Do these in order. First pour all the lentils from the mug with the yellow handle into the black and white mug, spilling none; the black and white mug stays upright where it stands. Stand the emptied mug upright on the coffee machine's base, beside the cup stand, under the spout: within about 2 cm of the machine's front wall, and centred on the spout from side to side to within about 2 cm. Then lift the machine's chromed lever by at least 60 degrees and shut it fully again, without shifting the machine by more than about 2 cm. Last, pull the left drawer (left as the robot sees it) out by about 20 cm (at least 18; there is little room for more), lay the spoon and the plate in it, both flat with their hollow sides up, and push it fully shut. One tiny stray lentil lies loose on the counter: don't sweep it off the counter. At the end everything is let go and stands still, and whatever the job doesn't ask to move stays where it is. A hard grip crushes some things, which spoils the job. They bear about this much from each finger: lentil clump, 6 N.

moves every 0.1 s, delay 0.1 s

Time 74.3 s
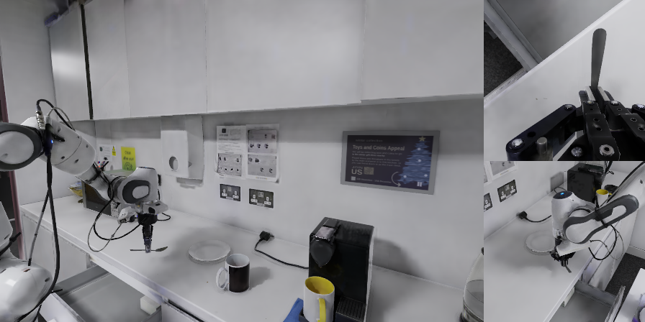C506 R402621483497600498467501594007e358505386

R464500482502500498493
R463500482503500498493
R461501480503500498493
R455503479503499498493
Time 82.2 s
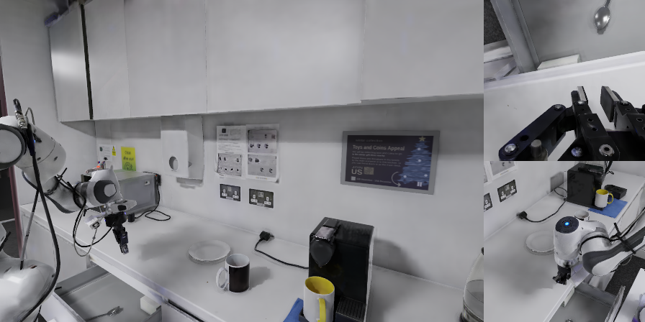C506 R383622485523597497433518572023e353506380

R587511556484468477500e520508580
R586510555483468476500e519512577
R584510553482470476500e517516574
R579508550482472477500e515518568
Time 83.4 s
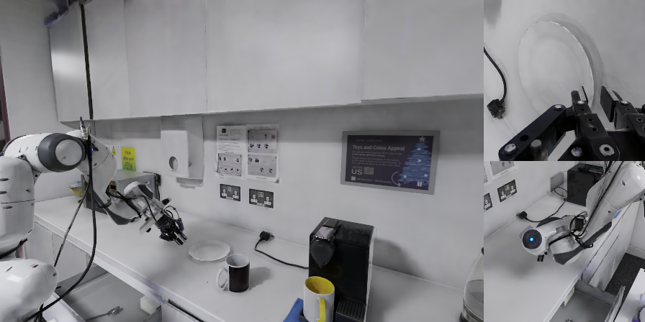C506 R435623508568573493428568509023e364512416

R503503510498497497500
R503503509498497497500
R502504508499498497500
R502504506
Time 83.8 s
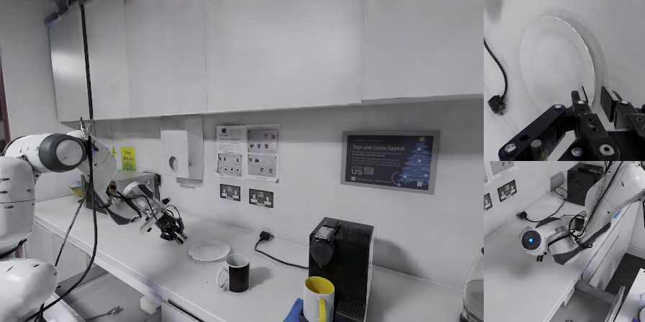C506 R436623509569572494429570507023e363512417

R501503504
R501501502
hold
hold
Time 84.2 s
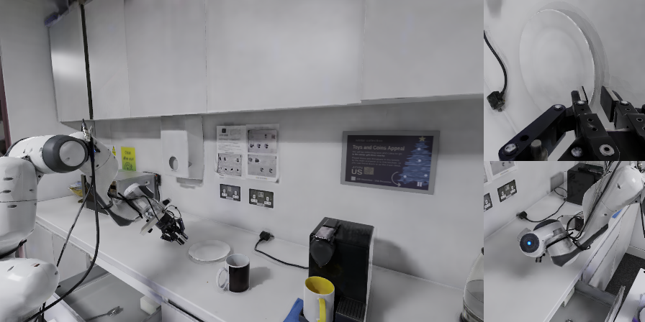C506 R436624511571571494430571505023e363513419

R499499498
R499499498
R499499498
R499499498
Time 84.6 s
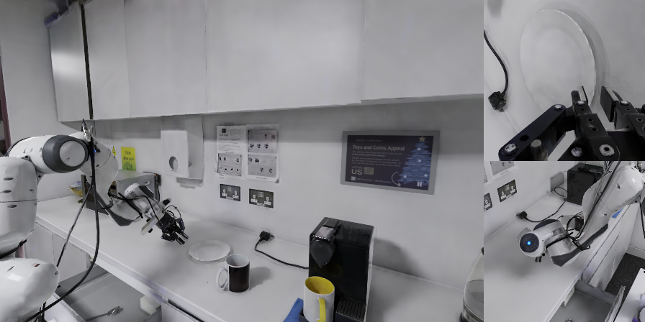C506 R436624511571570494430571506023e363513419

R499499498
R499499498
R499499498
R499499498
R499499498
R499499498
R499499498
R499500498
R499500498
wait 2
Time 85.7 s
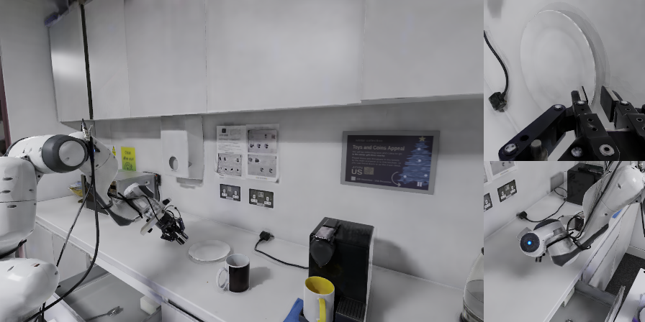C506 R436624511571571494430571506023e363513418

hold
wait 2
R502504501499500497500
R504509501499500494500
R507516501499500490500
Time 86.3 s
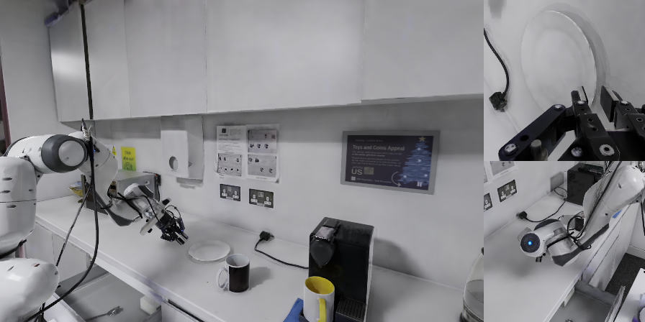C506 R437624510572569494431572506023e363514419

R508523502499500486500
R509525503499501488500
R509525504499501490500
R511520505499501494500
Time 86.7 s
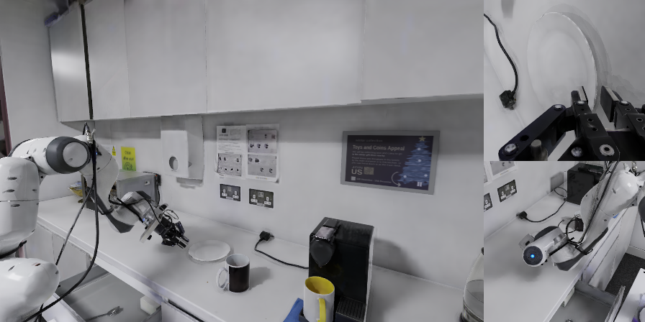C506 R438628509579561494439579505023e363515422

R513514506499501496500
R516509506500501497500
R517507507
R518506507
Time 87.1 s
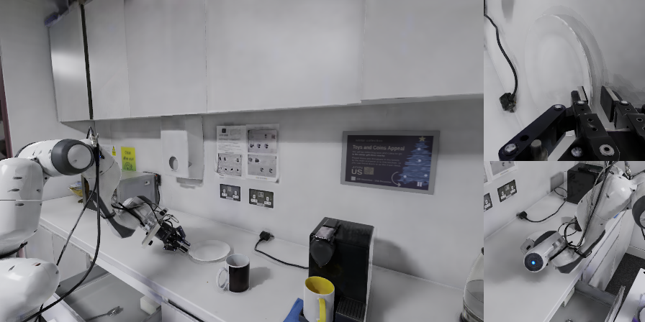C506 R440632508581558494442581504023e363517425

R518507508
R515507509
R511508509
R508508510501500501477
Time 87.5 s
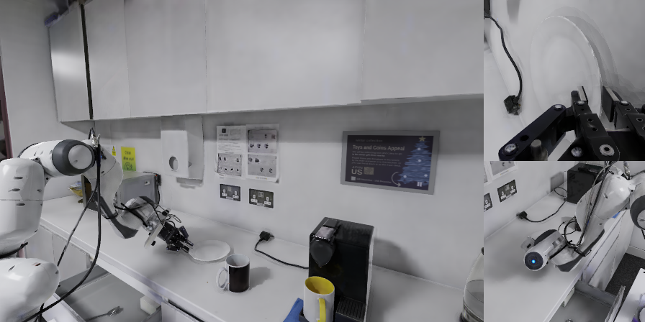C506 R444631508582557493443582504023e364517426

R506507510501499501476
R506507510501499501480
R506506510501499501490
R506495508501500501495
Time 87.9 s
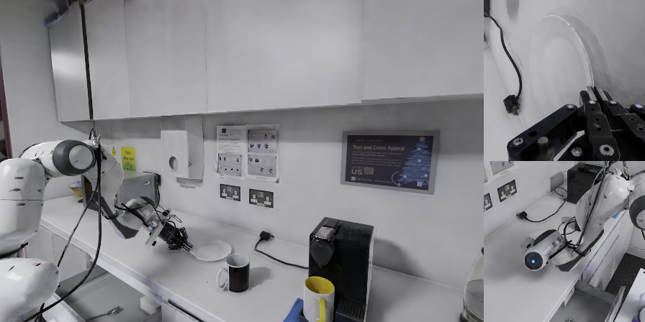C506 R444632508582557493443582504004e364518426

R504484506500500501495
R502469504500500501495
R499456501
R487447496499498502495
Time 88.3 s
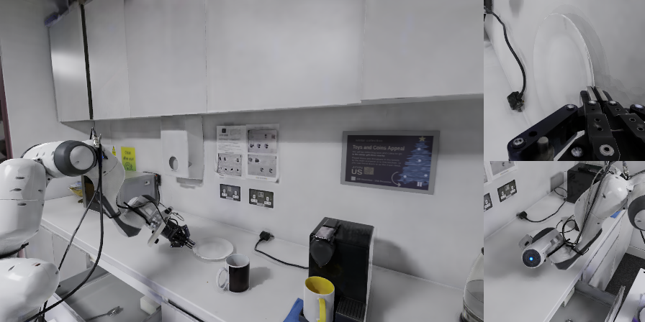C506 R446629511582557494444582506004e364518426

R476442490498496502496
R462451483497494503496
R450463477496493503496
R444474473496493503496
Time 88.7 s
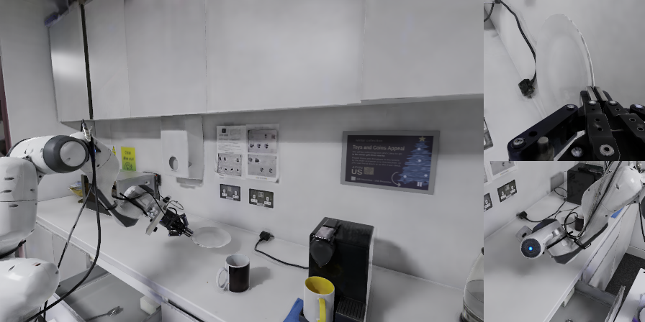C506 R442616514581558499442581504004e363513418

R454482473496494502496
R455486473496494502496
R454487473496493503496
R450487474496493503496
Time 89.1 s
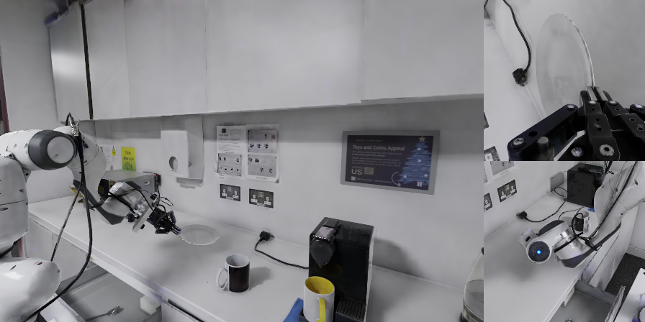C506 R429613511580560505440580498004e360509409

R457487476497494502496
R456486476497493502496
R455486474496493502496
R451487473496492503496
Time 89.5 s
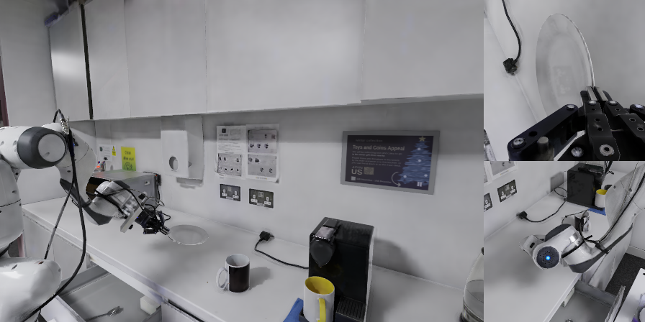C506 R416612509577563511438578493004e358507402

R459487475497494502496
R459487475497493502496
R458487474496492502496
R454487473496491502496
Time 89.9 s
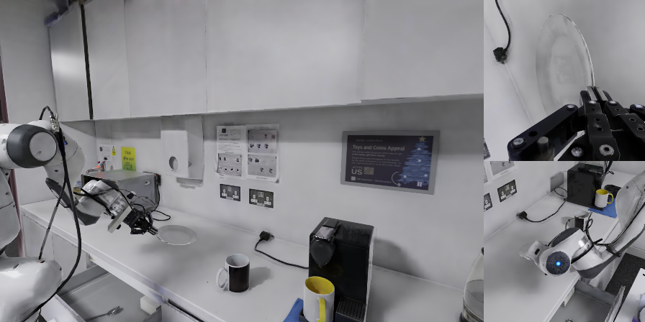C506 R404611506574565516436576488004e357506395

R461488475497493501496
R460488474497492501496
R459488472496492502496
R455488471496491502496
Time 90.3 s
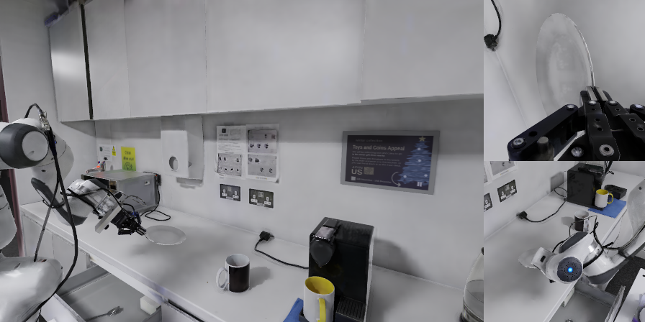C506 R390610503570568522435574480004e356505387

R463488473497492502496
R463488472497491502496
R462489470496491502496
R457489469496489502496
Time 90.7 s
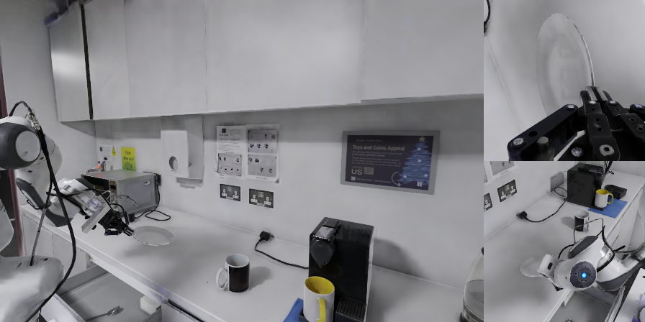C506 R380609500566570527435572474004e357505381

R464490473497491502496
R464490472497490502496
R464490470496490502496
R459490468496488503496
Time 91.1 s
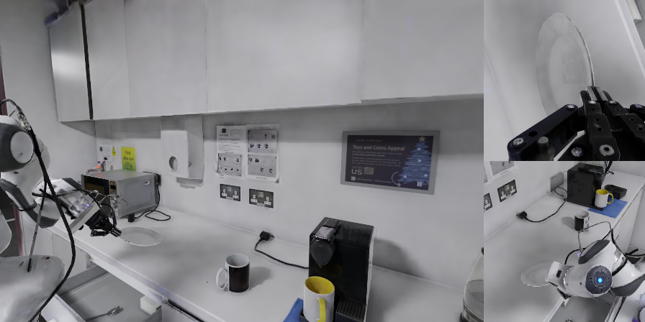C506 R368608496561572532436569467004e358506374

R466491472496490502496
R466491470496490502496
R465491469496489502496
R461492467496487503496
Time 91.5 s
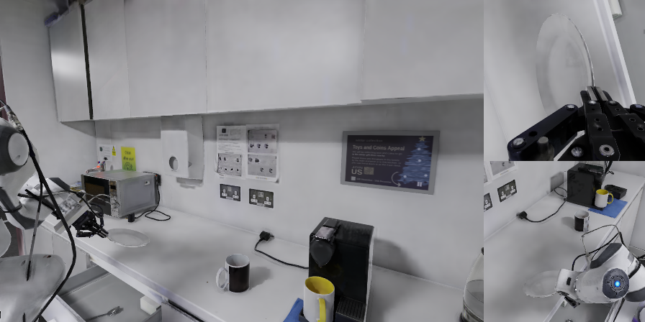C506 R356607491555575536437566459004e360507368

R469492470496489502496
R469492468496489502496
R468492467496488502496
R463493464495487503496
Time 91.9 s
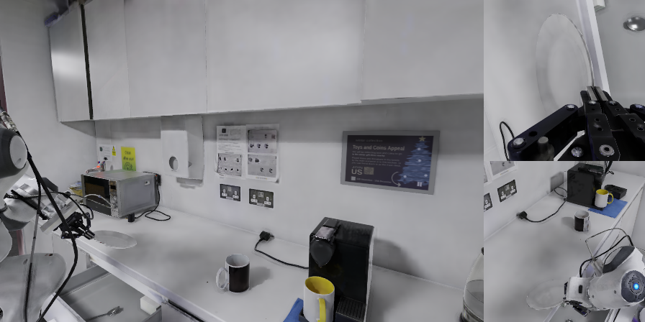C506 R344607485547579540440562449004e364509362

R471493468496489502496
R471496467496489502496
R470499466495488502496
R465502464494487503496
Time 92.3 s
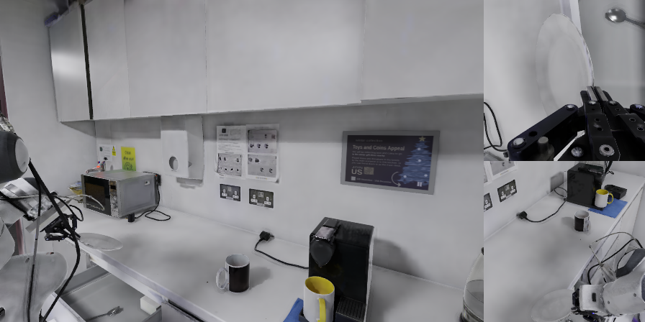C506 R334606480540581542443558442004e367510359

R472501469495489502496
R477509475495491503496
R482515479495493503496
R483520482495494503496
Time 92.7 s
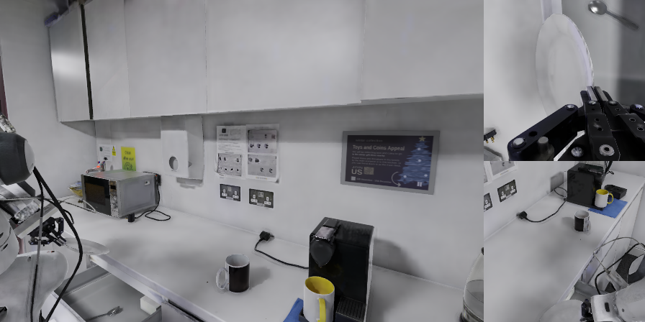C506 R324609474533584543448554434004e371511358

R484520485495494503496
R485518487495495502496
R488513490496496502496e504498509
R491511492496497501496e504498509
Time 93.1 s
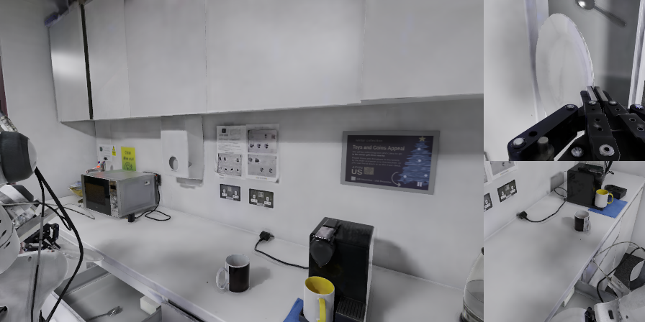C506 R320614471530586541449551430004e371510360

R493510493497498502496
R494510495497498501496
R495510495
R495511495498499501496
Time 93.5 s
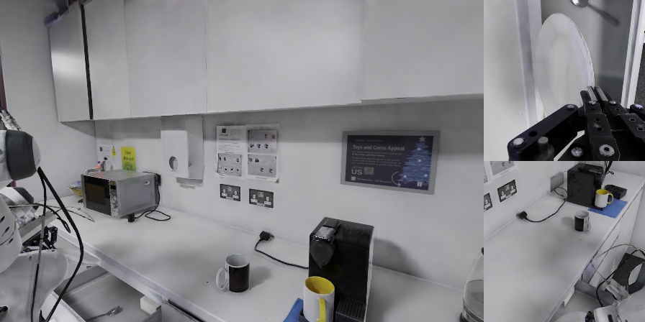C506 R319616471528587540450549429004e370509362

R495511495
R496508496
R497505496
R498502496
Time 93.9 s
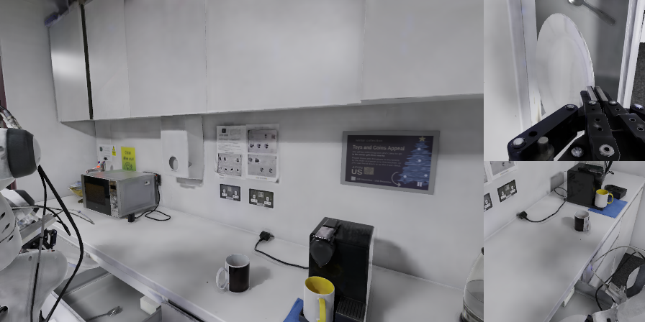C506 R317619470527588539450547428004e369509364

R499500496
R499500496
R500499497
R500499497
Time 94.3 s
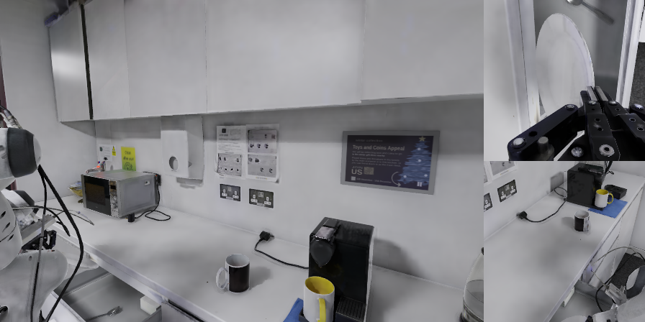C506 R317620470527588538450547427004e368508365

R501499498
R502499498
R502498499
R502498499
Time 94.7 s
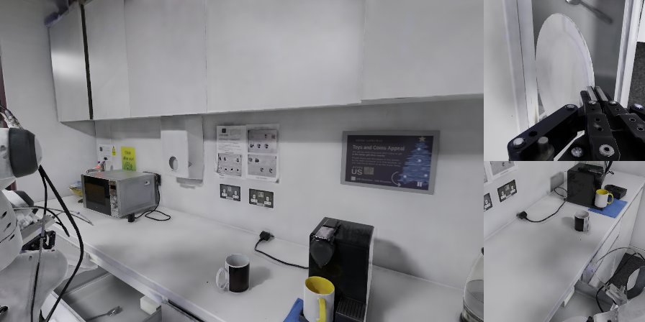C506 R317620470527588538450547427004e369509365

R502498499
hold
hold
hold
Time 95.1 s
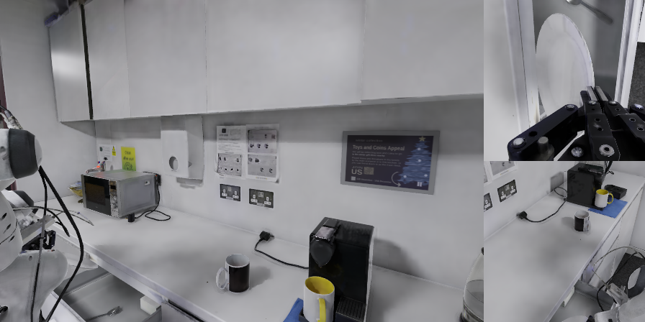C506 R317620469527588539450547428004e370509364

hold
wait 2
R503515499498500499496
R505530498496500498496
R505536498496500498496
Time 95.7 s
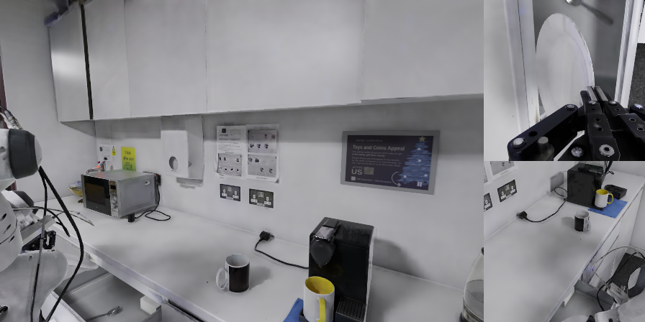C506 R318621469527588539450547427004e369509364

R502544503496500500496
R501549508496500501496
R502553512497501501496
R501545511497501501496
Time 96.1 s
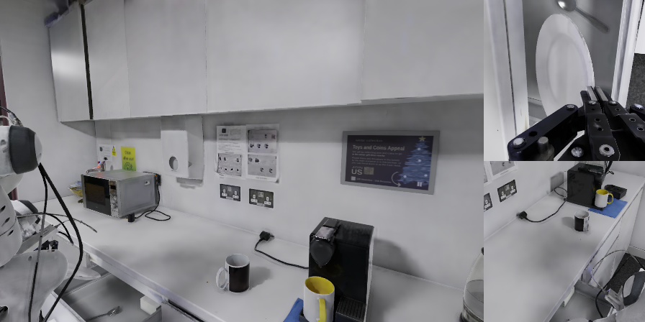C506 R320631468529589537452546426004e365507370

R502544517497501502496
R503542524498501503496
R506542532500501503496
R504534527499501503496
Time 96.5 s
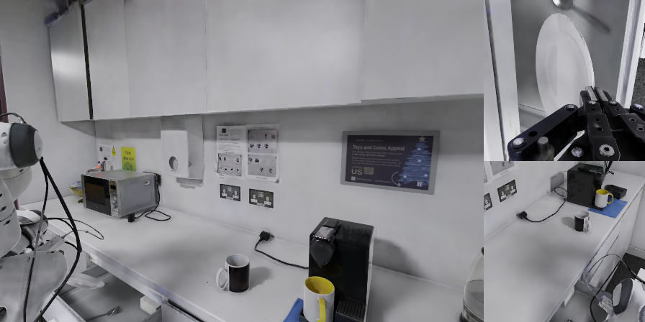C506 R322642472528589536452546425004e357505382

R506534530499501503496
R507532534499501503496
R508530536500501503496
R512532538499502503496
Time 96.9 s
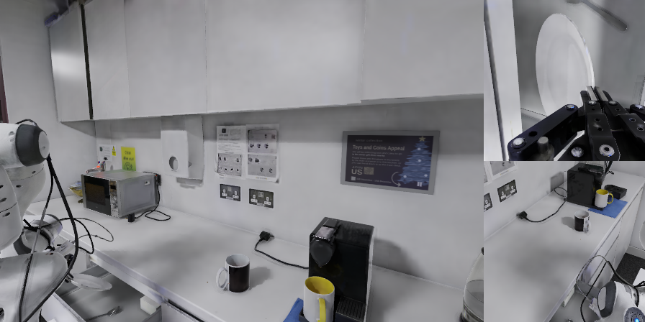C506 R326650479528588537452547426004e352506394

R514534539499501503496
R513532535498501503496
R512532531498501503496
R510532527498501503496
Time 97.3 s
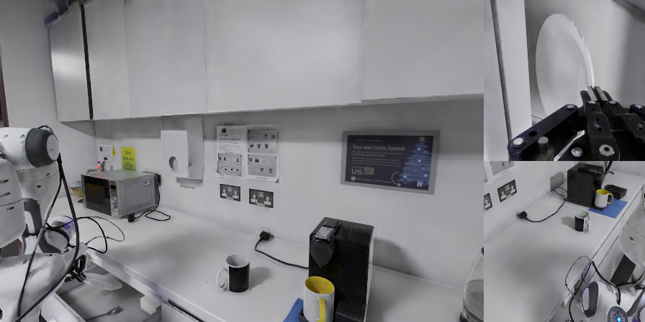C506 R332656489528588538451547427004e349509406

R507534523498501503496
R506536520498501503496
R505538518498501503496
R504539517498501503496
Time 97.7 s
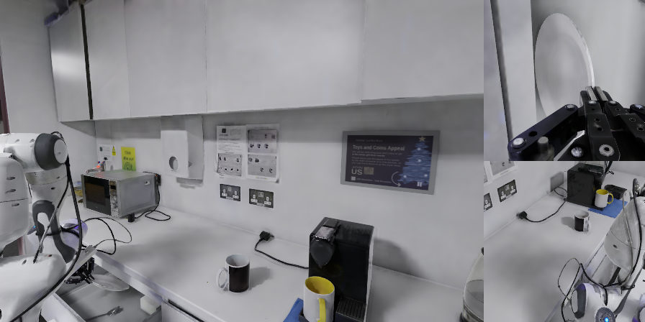C506 R336662496529588539451548427004e347512416

R504543514497501504495
R504546512496501504495
R504547509496501504495
R504547506495501504495
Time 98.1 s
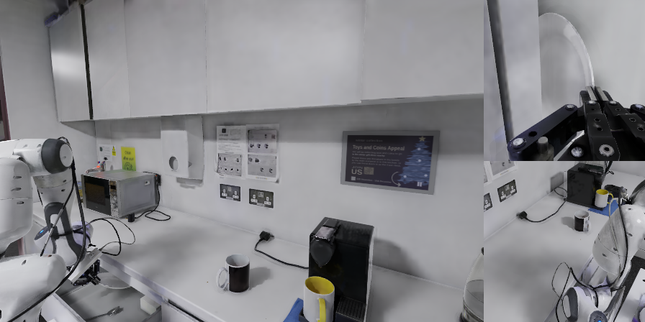C506 R339669502529586541452551428005e345517425

R504546504495501505495
R503543502494501505494
R503539499494502505494
R502535497494502505494
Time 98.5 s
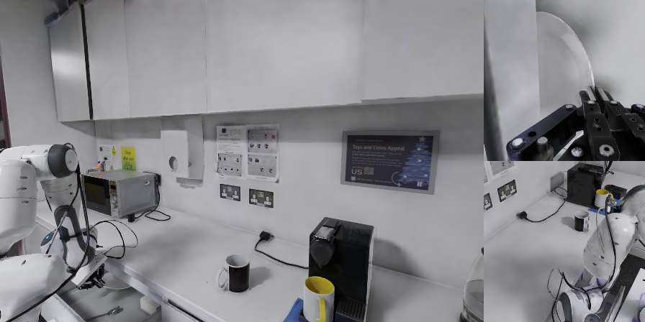C506 R341675506529586542452551428006e344522431

R500530494494501505493
R499526492494501505493
R498522491495501505514
R497520490495502505514
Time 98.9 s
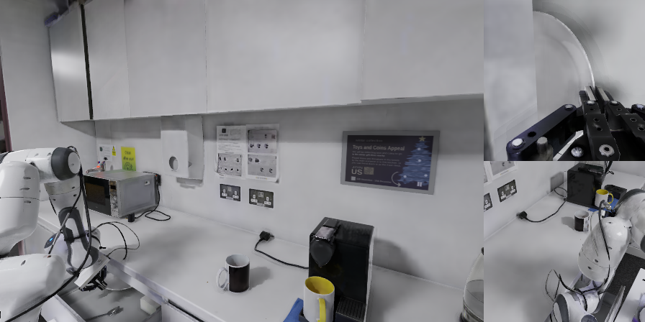C506 R342677507529586541452550428007e343524434

R497519490495502504514
R498516492495501504505
R496507491496501503500
R494497490498501502500
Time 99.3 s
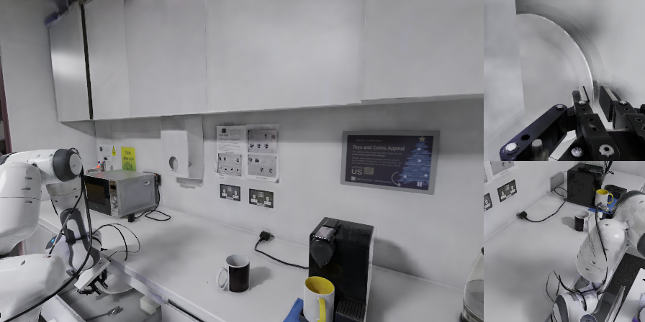C506 R342680505527588539451547427021e344525436

R492484488
R490475485
R486459478
R483446471
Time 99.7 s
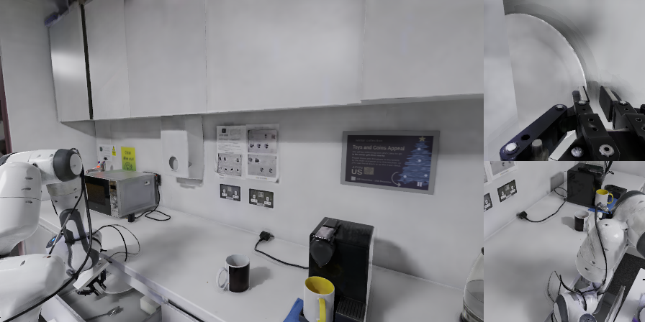C506 R339679503525589537448545427021e344523433

R478433463
R477425456
R487440461501499496500
R488442457500499495500
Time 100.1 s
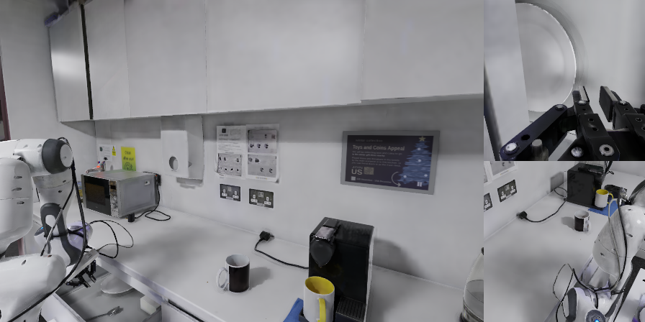C506 R331665499522590537447543427021e345515421

R486444454500500495500
R486450457499500496500
R488455460500499495500
R498468468500499495500
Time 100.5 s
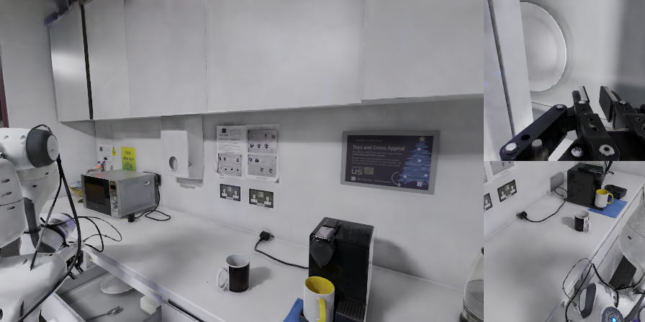C506 R322649490523590538447544427021e349508403

R506481476499499496500
R510491482498500496500
R510496485498500496500
R509498487498500496500
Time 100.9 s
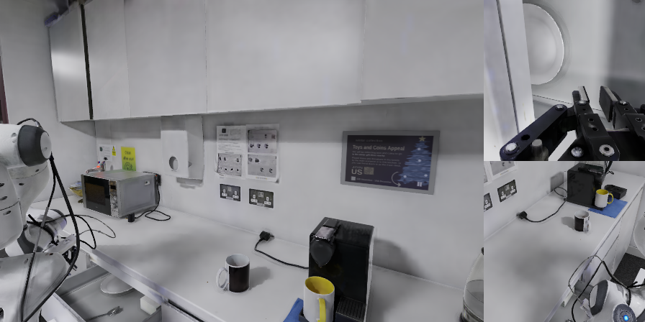C506 R321645487523589539448545427021e351506395

R509497488498500496500
R506496489499500497500
R503496492
R501496495
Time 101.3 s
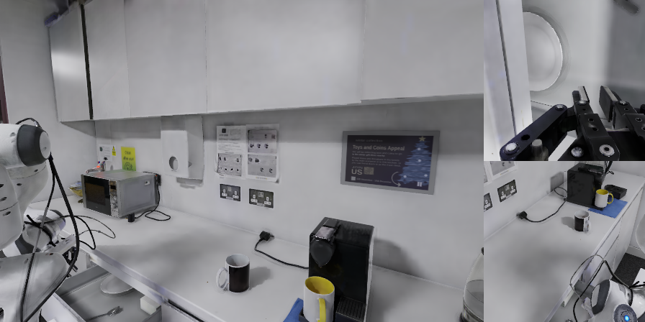C506 R323645484525589537449545427021e352506394

R500498498
hold
hold
R499502502
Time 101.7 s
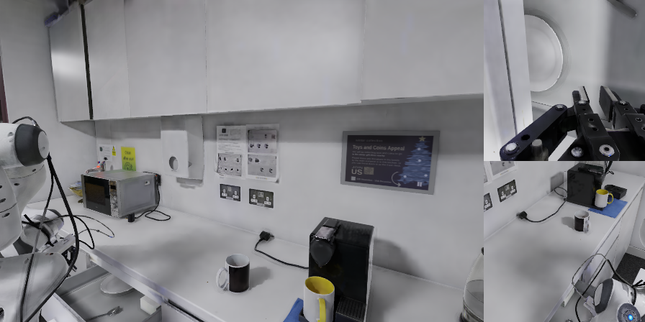C506 R324644484526589537449545427021e352506392

R499502502
R499502502
R499502502
R499502502
R499502502
R499502502
R499502502
R499501502
R499501502
R499500502
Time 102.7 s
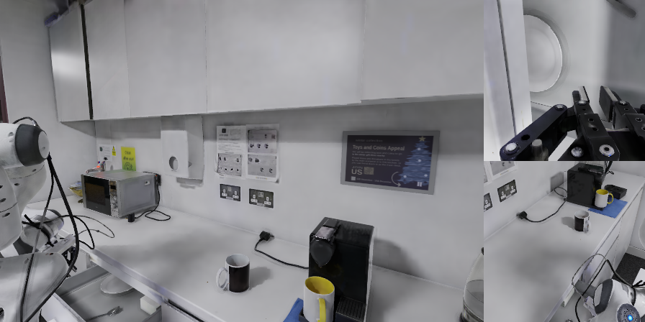C506 R324645484526589537449545427021e352506392

hold
hold
hold
hold
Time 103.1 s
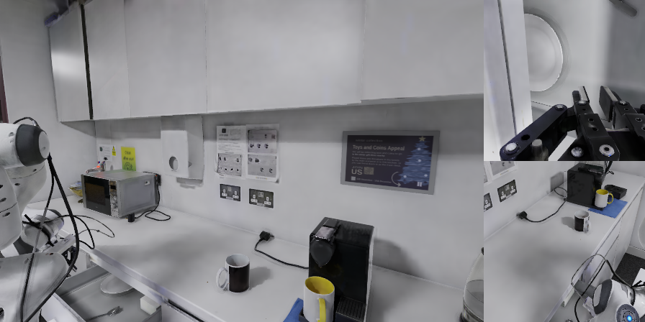C506 R323645484526589537449545427021e352506392

hold
R493500492
R485500484
R475501473
R470501465
R469500459
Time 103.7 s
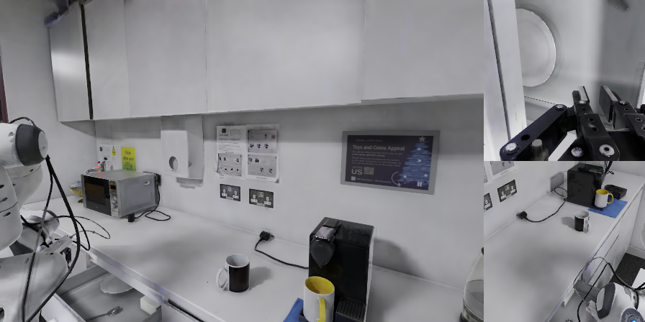C506 R316646480525590537450545426021e351506392

R480498469
R482497469
R482497468
R479497465
